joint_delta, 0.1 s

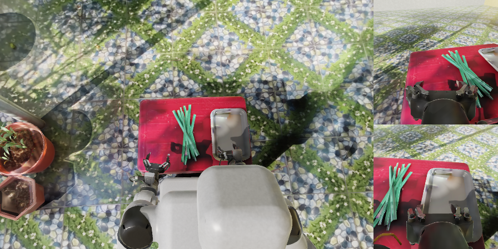R joints -89 64 7 124 35 -41 33, 342 -136 98, 64 10 -76, 14 -99 -1, 69. L joints 113 -72 -27 -124 -12 16 -4, 300 205 114, 80 -12 -58, -15 -99 0, 88. Camera 47 56 1433, 29 0 -96, -2 -100 -1

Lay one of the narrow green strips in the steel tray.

R689430339468748501717490
